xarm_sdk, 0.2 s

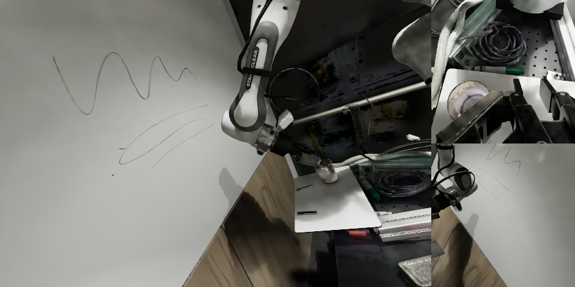R 311 22 164, -70 -15 -70, -24 97 3, 27. Camera 225 594 462, 60 -78 -18, -76 -49 -43
arm.set_servo_cartesian([310.8, 22.5, 163.5, 177.8, -45.6, -164.7])
arm.set_gripper_position(259)

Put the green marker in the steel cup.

arm.set_servo_cartesian([292.7, 31.5, 164.7, 180.4, -42.7, -152.0])
arm.set_gripper_position(262)
